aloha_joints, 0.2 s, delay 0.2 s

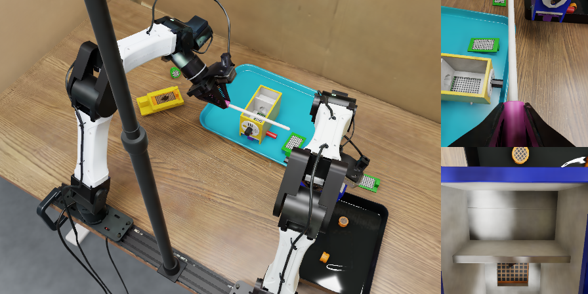R joints 9 106 86 -76 2 97, 325 -208 132, -6 -6 -100, -100 -4 6, 70. L joints -6 111 93 -64 47 69, 381 90 186, 2 -74 -67, -99 -12 11, 18. Camera -259 -285 1067, 48 29 -83, 51 -86 -1
[-0.098, 1.944, 1.622, -1.109, 0.814, 1.213, 0.20, 0.160, 1.858, 1.508, -1.319, 0.040, 1.699, 0.78]

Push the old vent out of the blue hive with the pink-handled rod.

[-0.060, 2.119, 1.950, -1.086, 0.876, 1.118, 0.00, 0.162, 1.857, 1.497, -1.320, 0.033, 1.688, 0.32]
